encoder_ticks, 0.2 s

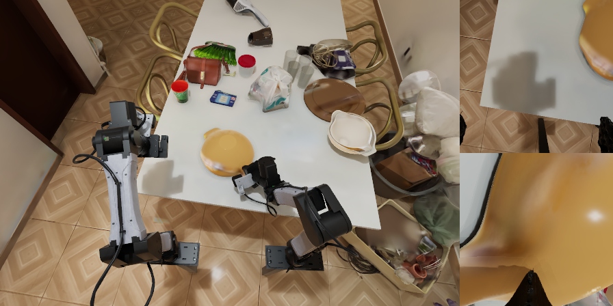R joints 24 92 30 26 -12 -98, 345 -43 50, 65 50 -58, 46 35 81, 0. L joints 13 77 99 -84 6 10, 274 278 306, 47 1 -88, 2 -100 0, 94. Camera -117 22 961, 50 0 -86, 3 -100 2
2322,3097,2389,2347,1914,939,0,2193,2923,3174,1088,2111,2161,94

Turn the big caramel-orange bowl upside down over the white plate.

2320,3082,2384,2340,1910,936,0,2193,2923,3174,1088,2111,2161,94
